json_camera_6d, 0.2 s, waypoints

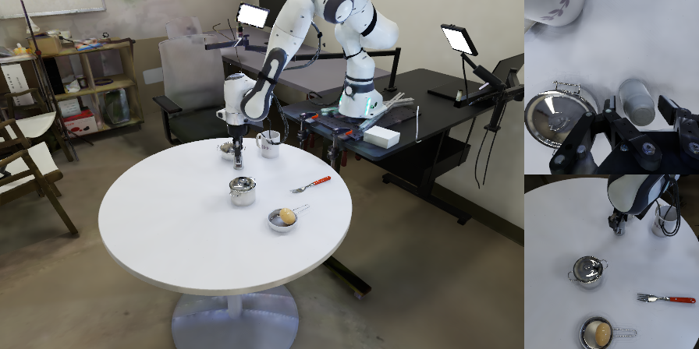R -96 -68 1507, 1 84 54, 4 54 -84, 60. Camera 799, 0 -84 -54
{"arm": {"position": [-0.096, -0.068, 1.507], "rotation": [0.999, -0.024, 0.028, 0.036, 0.537, -0.843], "gripper": 0.060}}

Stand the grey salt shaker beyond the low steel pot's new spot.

{"arm": {"position": [-0.096, -0.068, 1.507], "rotation": [0.999, -0.024, 0.028, 0.036, 0.537, -0.843], "gripper": 0.020}}
